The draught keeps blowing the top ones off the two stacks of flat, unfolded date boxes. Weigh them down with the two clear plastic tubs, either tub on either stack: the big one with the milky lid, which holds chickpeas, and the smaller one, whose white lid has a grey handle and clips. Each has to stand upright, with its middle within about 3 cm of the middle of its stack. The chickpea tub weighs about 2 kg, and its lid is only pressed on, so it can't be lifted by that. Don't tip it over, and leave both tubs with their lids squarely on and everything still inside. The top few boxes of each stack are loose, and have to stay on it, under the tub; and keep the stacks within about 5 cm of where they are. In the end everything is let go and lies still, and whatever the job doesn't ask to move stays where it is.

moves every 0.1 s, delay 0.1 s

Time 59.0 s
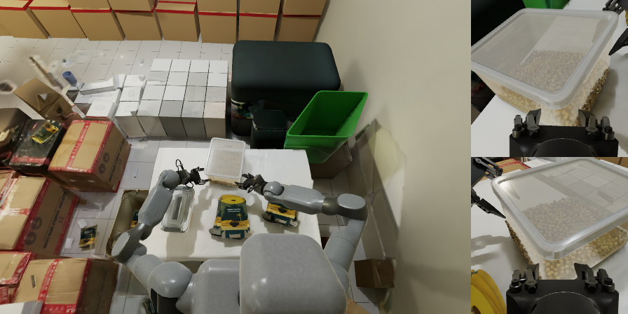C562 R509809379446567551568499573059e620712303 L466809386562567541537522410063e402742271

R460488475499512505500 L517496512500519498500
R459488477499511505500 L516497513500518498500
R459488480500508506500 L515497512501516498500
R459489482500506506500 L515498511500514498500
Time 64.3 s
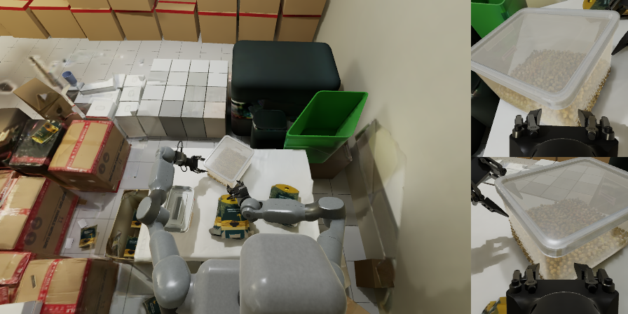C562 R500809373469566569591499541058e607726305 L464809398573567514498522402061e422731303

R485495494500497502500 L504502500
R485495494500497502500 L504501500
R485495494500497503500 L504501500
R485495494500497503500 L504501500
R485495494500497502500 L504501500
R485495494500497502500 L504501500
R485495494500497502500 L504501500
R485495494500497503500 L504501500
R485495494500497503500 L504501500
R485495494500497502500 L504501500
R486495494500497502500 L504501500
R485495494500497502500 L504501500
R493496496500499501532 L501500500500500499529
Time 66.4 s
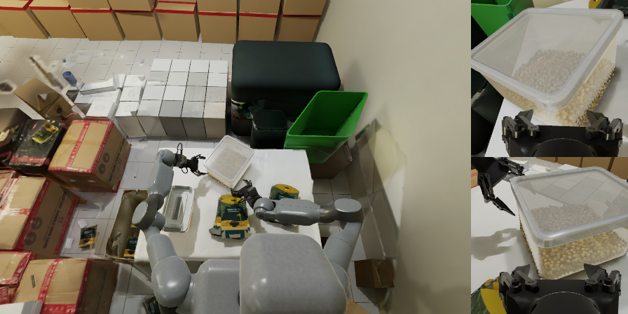C562 R508804370456564564580495560088e621717300 L465810398573566520503526403089e417734298

R547497540506484494500 L495503499501497500500
R543499544506484494500 L496502500501497500500
R539498545507483494500 L495503499501497500500
R536500545507483494500 L495503499502497500500
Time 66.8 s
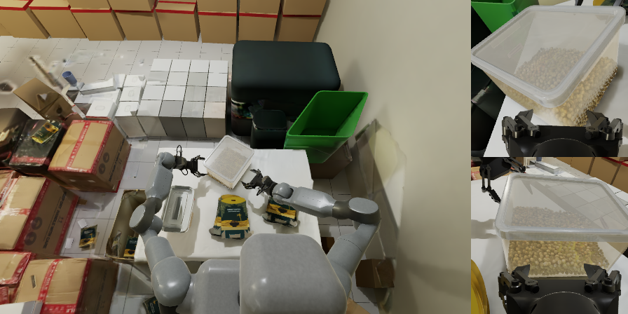C562 R521803384443561555559484579088e628707298 L464810398572565523506527404089e415735295

R534501546506484494500 L495503499502496499500
R530501546506483494500 L495503499501496499500
R528501547506482494500 L494503500501497500500
R526502544506484494500 L495502500501497500500
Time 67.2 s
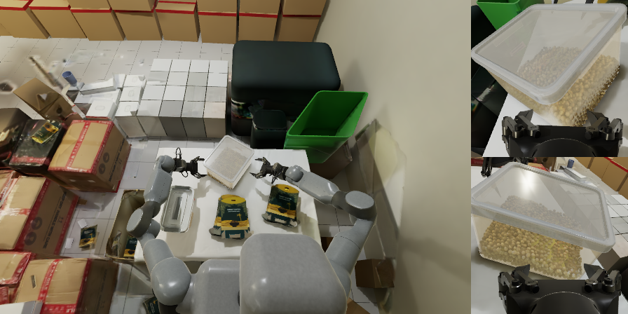C562 R531803400433561543535474590088e623705303 L464811397572564528510530405089e412737291

R522502541506486495500 L494503500501496500500
R515504527503490496500 L494503499501496500500
R510504518502495497500 L495503499502497500500
R503501509 L495502500
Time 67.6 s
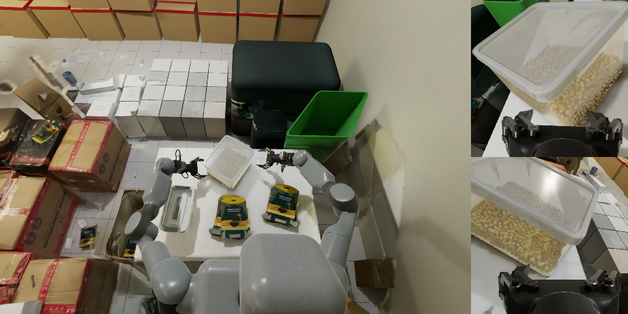C562 R538804413430562534516467593088e611708310 L463812397571563532514531406089e410738288

R502501503 L495501500
L495500501
L495500501
L494501501
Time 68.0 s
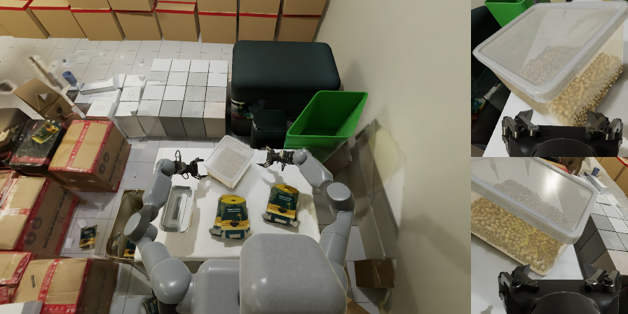C562 R538804414430562534515466593088e609709311 L464812397571563532514532406089e410738287

L496501501
L498501500
L498501500
hold
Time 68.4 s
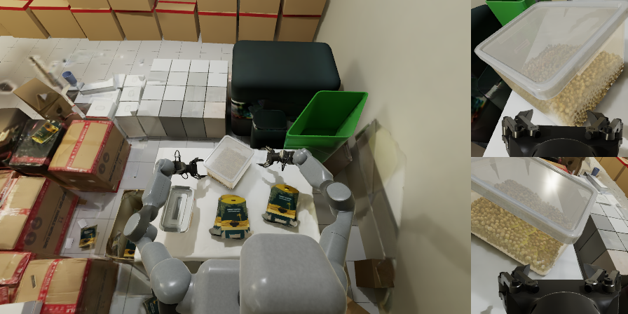C562 R539804414430562534515466593088e609709311 L463812397570563533515532407089e410738287

hold
hold
R493507500 L501501500
R486514500 L503502501
R480519499 L505503500
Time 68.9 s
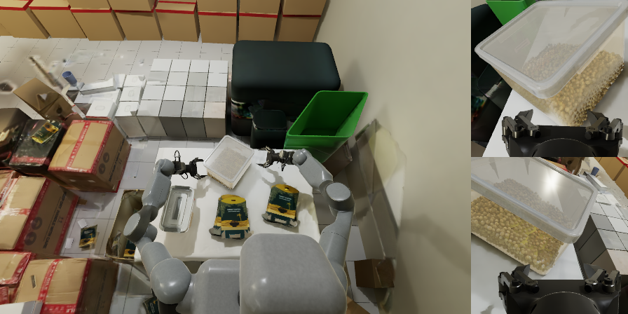C562 R538805414430562534515466593088e608710311 L462813397570563533515532407089e410738287

R479520500 L506504500
R481518500 L506505500
R483515500 L507506500
R487511500500500500490 L506505500499500500491
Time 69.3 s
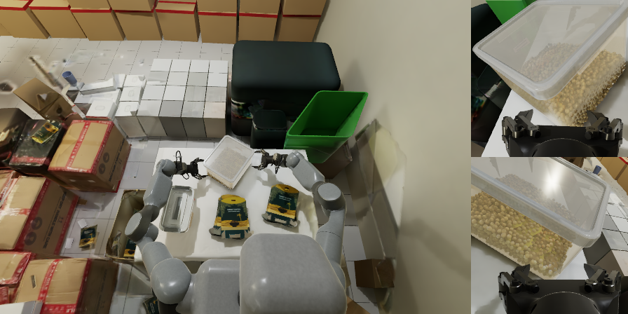C562 R531812414430563534515466593088e603714313 L464814398570563533515532407089e411739288

R491508501500500500490 L505505500499500500491
R491503499500499501471 L507501500500501499471
R489500497500498501476 L509497501501501499475
R492499498500499501484 L507496501501501499483
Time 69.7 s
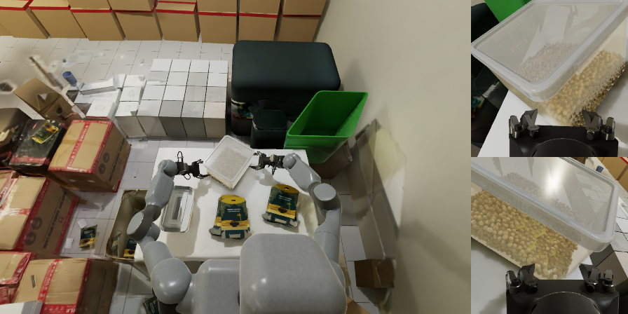C562 R528815414429562534515466593069e600716313 L465816397570563533515532406071e412740288

R490500496499498501493 L507496501501501499490
R490500495499498501494 L507496501501501499491
R490500496500499501495 L507496501501501499491
R490500495500499501505 L507496501
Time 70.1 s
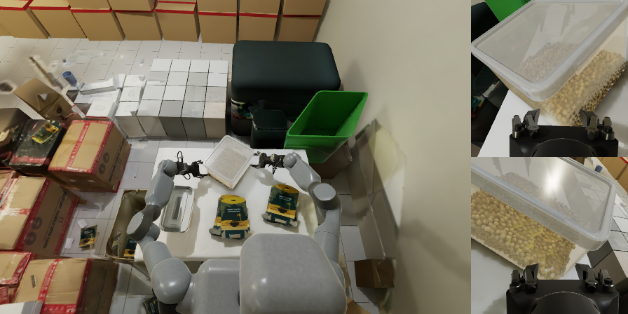C562 R528815414430562534515466593062e600716313 L465816397570563533515532406067e412740288

R489500495 L507496501
R489500495 L507496501
R489500495 L507497501
R489500495 L507497501
R489500495 L507497501
R489500495 L507497501
R489500495 L507497501
R489500495 L507497501
R481498493499496502504 L514492502502501497504
R473495490499495503490 L520488503502502496500
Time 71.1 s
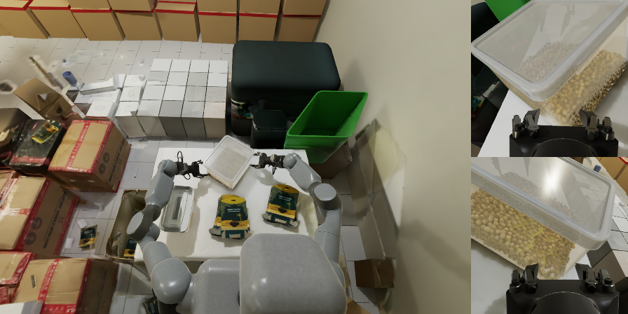C562 R528815414430562534515466593061e600716313 L465816397570563533515532406067e412740288

R467494488500495504504 L525485504503502495490
R462492486500494505500 L529482505503503494490
R458490485499494506500 L533478505504503494504
R453487485499493507500 L537475506504503493500
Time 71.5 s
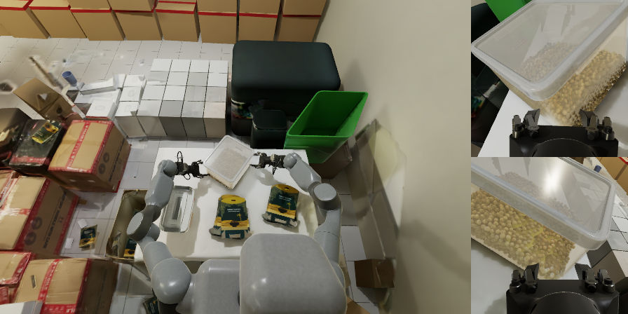C562 R528815414430562534515466593060e600716313 L465816397570563533516532406067e412740288

R454483485500493507500 L536471506504504493500
R454479485500493506500 L535467506504504493500
R454470485500493506500 L534458506504504493500
R454462487500493507500 L533450507505504493500
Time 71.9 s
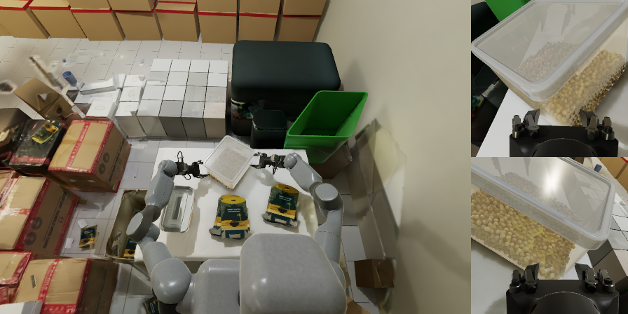C562 R529814413430563534515467593060e602715313 L466815397570563532516531406067e411740287

R455457488501493507500 L533445507506504493500
R456455488501493507500 L534443507506504493500
R458455486501493506500 L535443505505504493500
R461456484501494506500 L537445503505505493500
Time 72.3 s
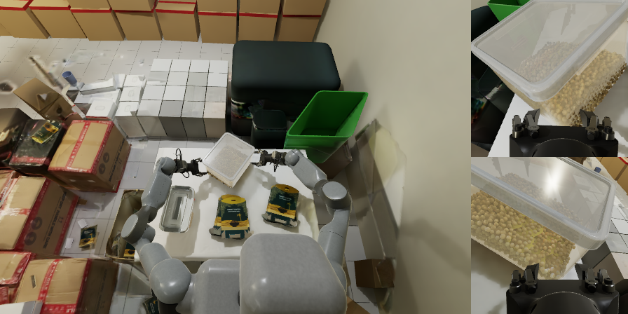C562 R529804413430563534515467593060e607709312 L466806396570563533516531406067e407738286

R467460478501494506500 L542448499505506493500
R473463474501495507500 L546451495505507493500
R480469468501496506500 L552457489505507493500
R484473464500496506500 L555462485504508494500e505508498
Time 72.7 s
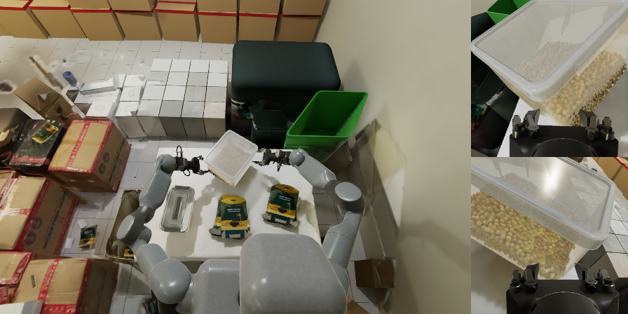C562 R533796410431562536518466593060e616702308 L469797394571563531514531406067e405736284

R478478470500495506500 L550468489504507493500e508508501
R480481471501496506500 L551471490504507493500
R482482466501496505500 L553474486504507494500
R486483462500496506500 L556475482504508494500
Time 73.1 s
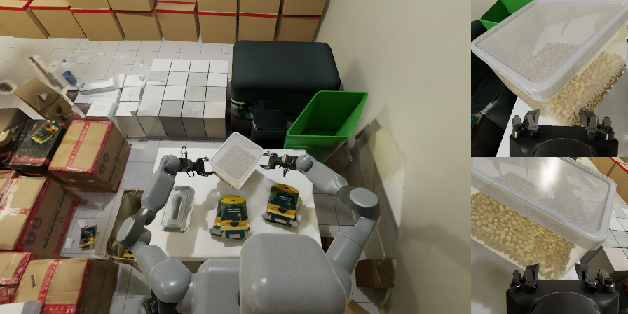C562 R541794403432562539522466592060e626698301 L477794390572563529510531406067e405738282

R487483463500496506500 L557475481504508494500
R488483463501496506500 L557475480503508494500
R488483463501496505500 L556476480503508494500
R488483463501497505500 L556476480504508493500
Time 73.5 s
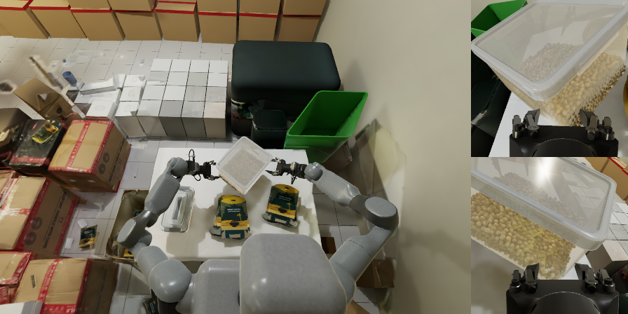C562 R552794393434562542526467591060e636695291 L488794383574563525505531405067e405739281

R488483463501497505500 L556476479504508493500
R488483465501496506500 L555476479503508494500
R489483466501496506500 L556475479503508494500
R489482466501497506500 L556475478503508494500e516512504
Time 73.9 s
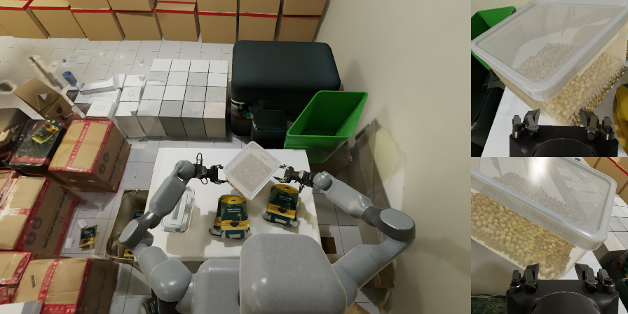C562 R563794383436563545531467589060e644694280 L498794377575563521501531405067e407741281

R488482466501497506500 L554476478503508494500e516513503
R488483466501496506500 L554475477503508493500
R488482467502496506500 L554475477503508493500
R487482469502496505500 L553476477503508494500
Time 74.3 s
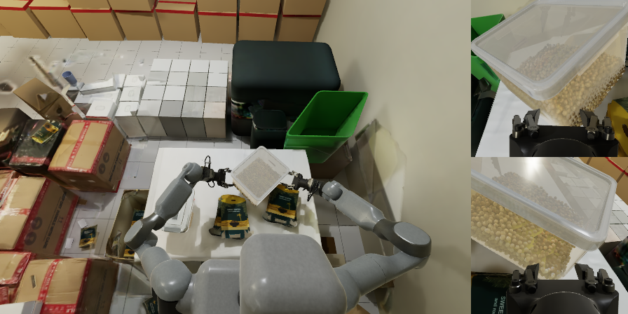C562 R574794374439563548535467587060e650692268 L509794371576563517495531405067e410744281

R488482468502497505500 L553477476502508494500
R488482468502497506500 L554476475502508494500
R488483470502497506500 L553476475502508494500
R488482471502496506500 L553476475503508493500
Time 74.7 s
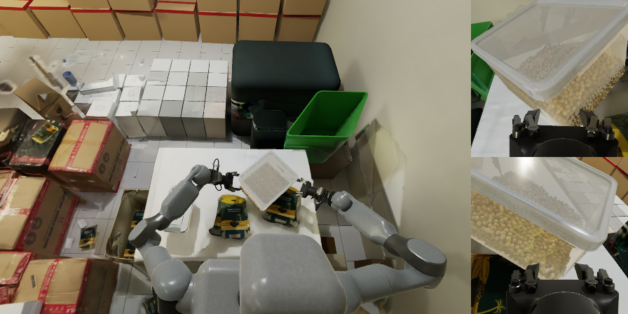C562 R584794364442563552540467585060e654691254 L519794364577563513490531405067e413746282

R489481471502496506500 L554476474503508493500
R488482472502496506500 L552476474502508494500
R487484472502497506500 L551478473502508494500
R487484472503497506500 L551478472502508494500e522512504
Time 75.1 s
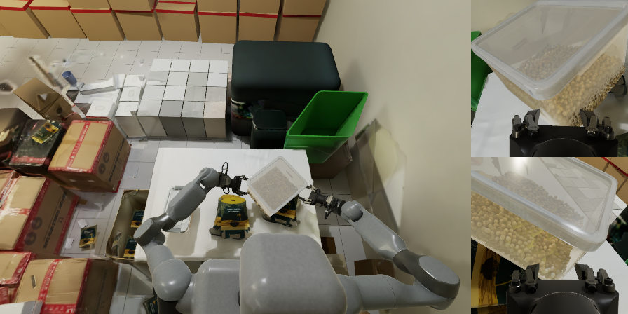C562 R595794355445563554544467583059e656691241 L530794358578562509485531406067e417748283

R486484474503496506500 L550479473502508494500e523512504
R487488474503496506500 L551482471501508493500
R487491475503496505500 L551485471501508494500
R484495477502496505500 L548488472501507494500
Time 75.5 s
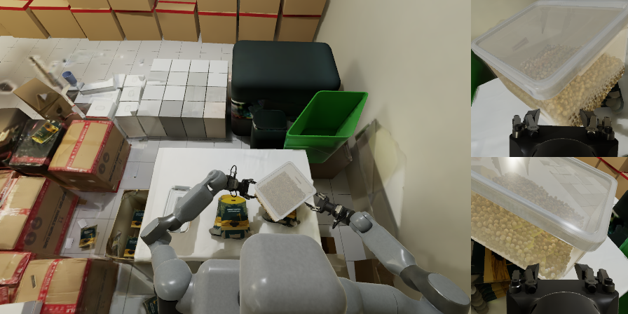C562 R605795346447562558548466581059e656690230 L540795353578562505480532407067e422751284

R480496482502496506500 L544490475501506494500
R473497490503495506500 L538491480501505494500
R472498495503494506500 L536492483501505493500
R467498499503493506500 L531491486501505493500
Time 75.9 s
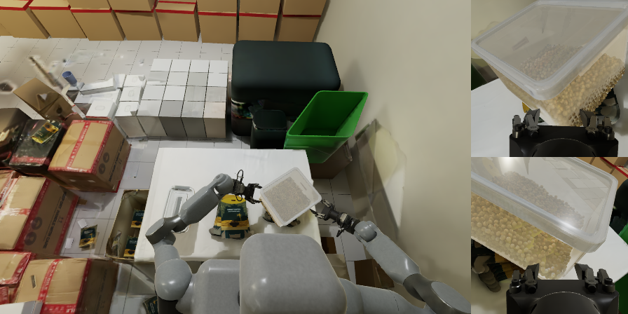C562 R611799339449563559551466579059e655690225 L546798348578563503478532408066e426753284

R463498502503493506500 L527491489501504493500
R465497503502493505500 L521492491501503495500
R471497503502494504500 L518493493500502496500
R478496503502495503500 L513494495500502497500
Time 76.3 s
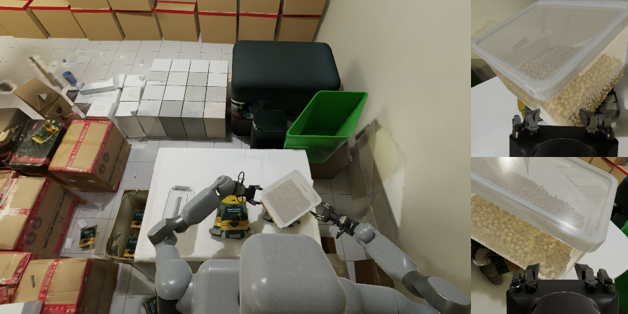C562 R612804338450563560552466579059e655690228 L548804348578563502477532408067e428755284

R484497502501496502500 L508496497500501498500
R492500502500498501514 L503498499501501499514
R498502501500499500507 L499501501500500500506
R499502501 L499501501
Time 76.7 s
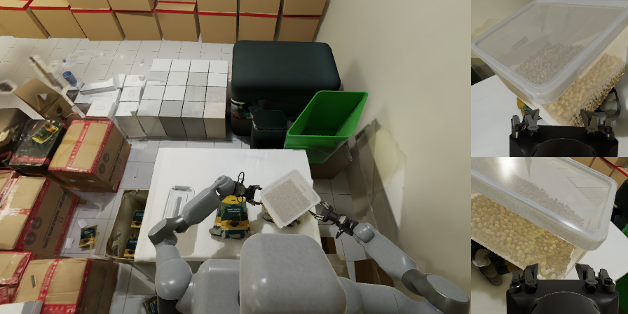C562 R611804338449562559551466579065e655690229 L548805348578563502477532408072e428754284

R512492496499501500521 L489491503500500501515
R520482492499501500522 L479482505500500501515
R518483497501501500516 L483485507500500501512
R508492501502501500505 L493496504e499501498
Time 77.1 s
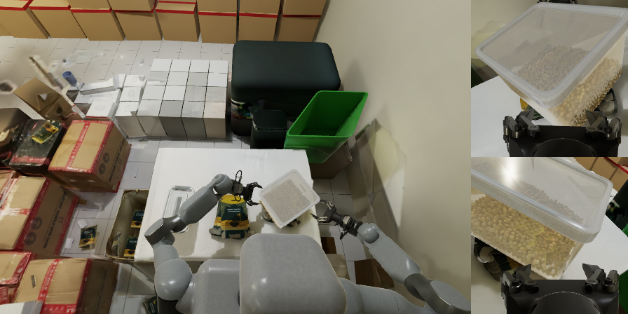C562 R615801336448563558550467580086e655689225 L544800349578563502476532408087e425753284

R502498502 L498502500e502504497
R501499501 L498503500
L497503501
L497503501
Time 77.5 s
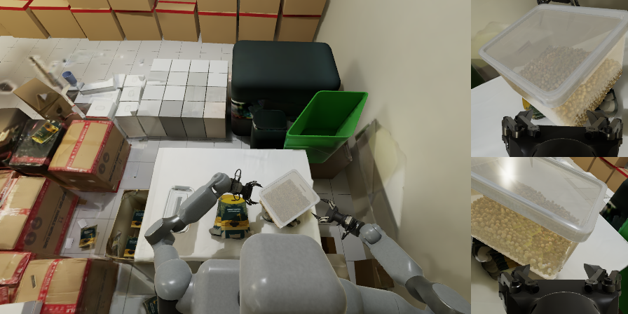C562 R616800336449562559550466579088e655689224 L544799349578563502476532408089e425753284

L497503501
L498502501
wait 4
R502494500 L495500499
R504489499 L491500499
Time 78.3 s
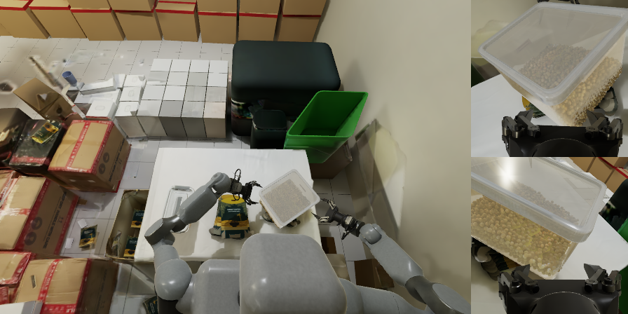C562 R616799336449562559551466579088e655689223 L543800349577563502476531408089e424753284

R507474499500498501500 L480498498500499500500
R508462497500497501500 L472497497
R503446499501498501500 L460496496500498501500
R493437497501497502500 L454493495499498502500
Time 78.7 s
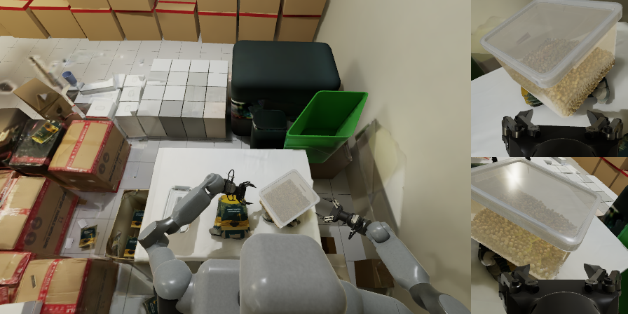C562 R617789334446563556548468582088e653689216 L533800349577564503478531408089e418751280

R472441498502496502500 L451491495
R457452498502496502500 L452490496500499501500
R441468496501495502500 L451491495500498502500e473489477
R437479497500495502500 L452489495499498501500e475488477
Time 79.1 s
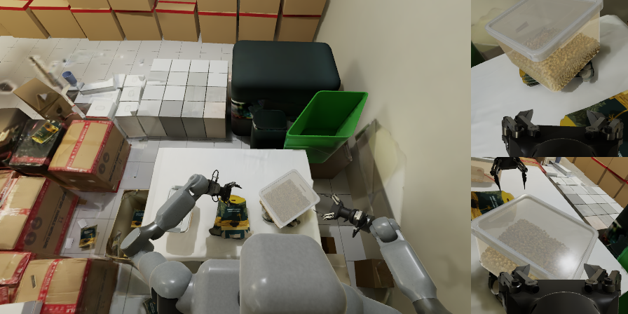C562 R605769333441561553544469584088e651690206 L512797346575566504479529407089e405745272

R432489497500494502500 L452489496499498501500
R431494497500494502500 L451489497
R429502496499494503500 L452489495500499501500
R429506496499494503500 L451490496500498502500
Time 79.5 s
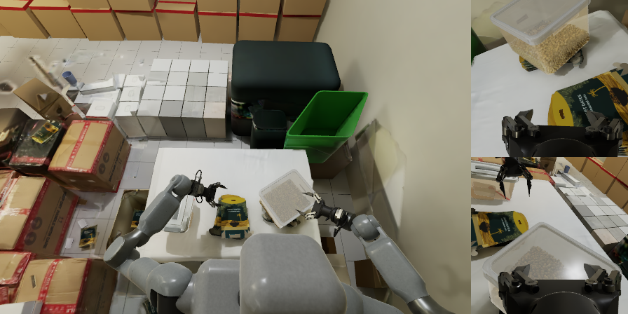C562 R580765332437559550540470586088e652690210 L491793344573568505481527406089e395738263

R429510495499493502500 L451490496499498502500
R428511494499493502500 L452489496499498502500
R428515494498493502500 L450490497
R428516493498493503500 L450491496499498502500
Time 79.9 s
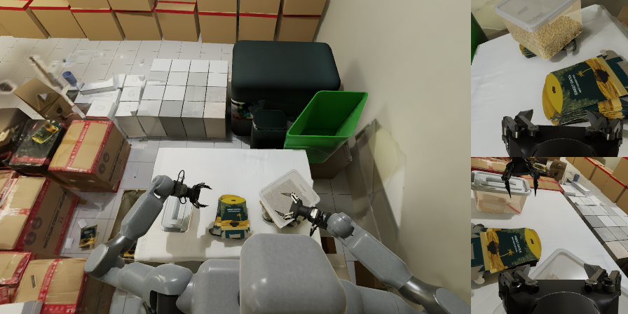C562 R554768331433558547536470588088e655690226 L471789341571570506482526405089e386728255

R429518494498493503500 L449492497499497502500
R429521493498493502500 L450492497499498502500
R428523493498492502500 L448493497e489478486
R429524492498492502500 L449493497499498501500
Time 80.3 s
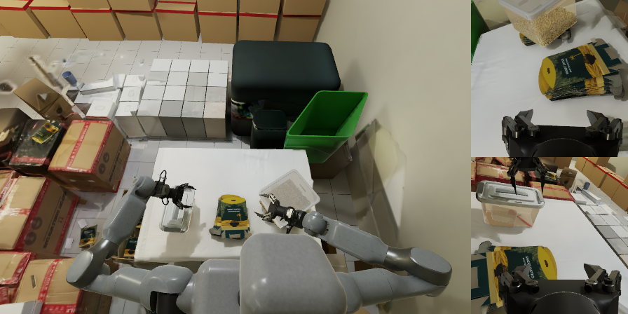C562 R528774330428556542531472591088e653693254 L451786339569572506484524404089e380717249

R432526494498493502500 L448495497499497502500
R432527494498493502500 L448496497499497502500
R432528496498493502500 L448499497499497502500
R432528496499493502500 L447501497499497502500
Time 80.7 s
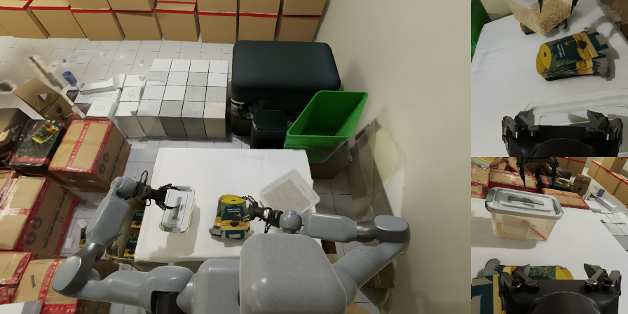C562 R503784329424554536525474593088e641702282 L430783337568573508486523404089e377708244

R433529497499494502500 L448505497499497502500
R434530496499494502500 L448508498499497502500
R435531497499494502500 L452517497499498502500
R436532498499494502500 L456525499499497501500
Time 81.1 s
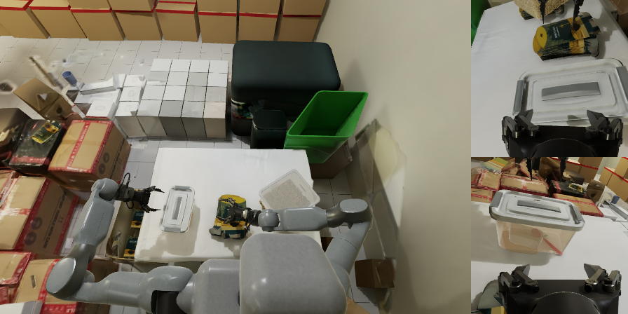C562 R481793329421553530519475595088e624713299 L411785335565575508488521403089e376705243

R445528498499495502500 L471530500
R453525498499496502500 L482532500500498501500
R468518498 L493523500
R479512498 L498514500
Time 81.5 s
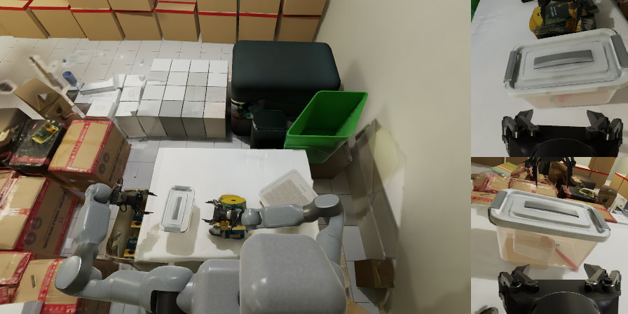C562 R459805328417551525514476596088e605724308 L398797334564577509490520403089e378712245

R490505499 L501507500
R495502500 L502503501e499497502
R498500500 Le499496502
R499500500
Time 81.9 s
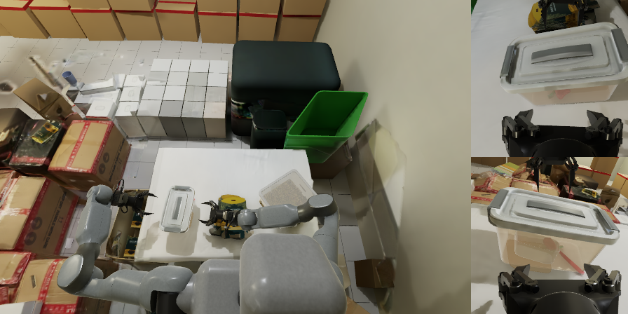C562 R455807328417551524513476596088e600726309 L398800333563577509490520403089e378713246

hold
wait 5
R493506500500499500500 L509510497500499500500
R486511500 L519521493
R479514500 L525530488
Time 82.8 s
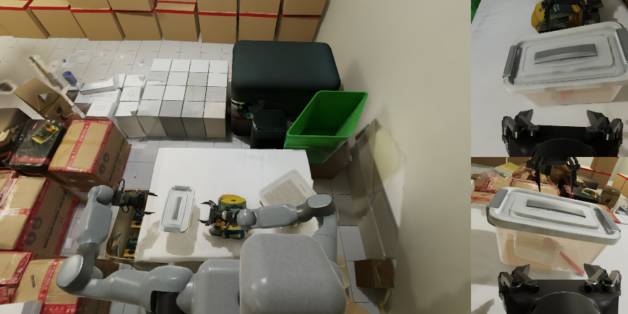C562 R454809328417551524513476596088e598728309 L400802334563576511492521403089e378712245

R475514500 L526531491
R476512501 L524527494
R479510501 L521523494
R483505500499499501500 L517515496
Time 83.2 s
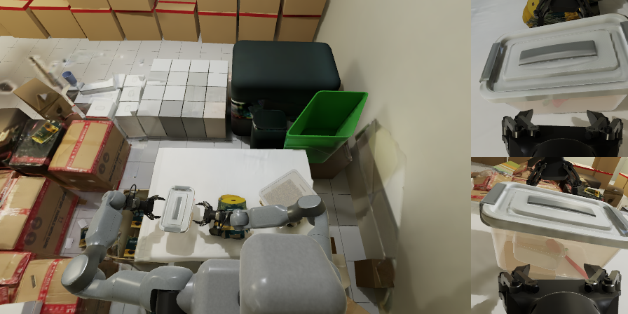C562 R445814328417551523512476596088e590732309 L409813332563577511491521403089e379716245

R486501498 L516511496499500499500
R490497498500499501500e497508496 L513504498500501498500
R492495496e500508495 L512501498
R494486496 L511493498
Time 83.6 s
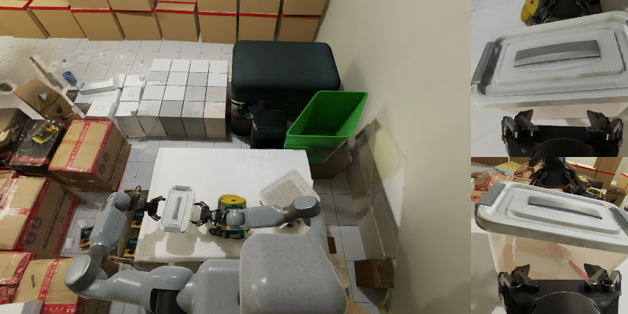C562 R441815328417551522512477596089e587734309 L412816332564576511492521402089e380717245

R494478496500499502500 L511485498
R494464497501499503500 L509472499
R494455498501499503500 L509463499e494483492
R494452498501499503500 L509462499e494482492
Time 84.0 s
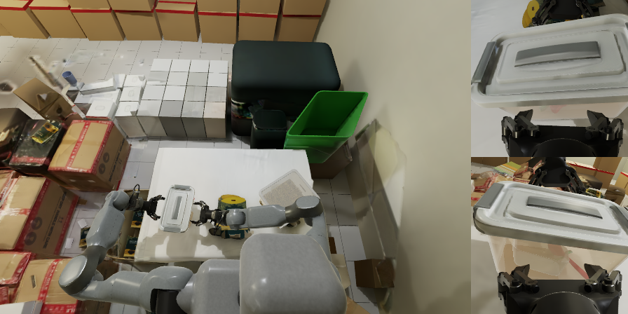C562 R442809328417551523512477597090e589733309 L413809331564577510492520402089e378713244

R495455499 L510465499
R494463499 L511474498
R492468500501499503500 L512482498500502497500
R493478499 L512491497500501497500
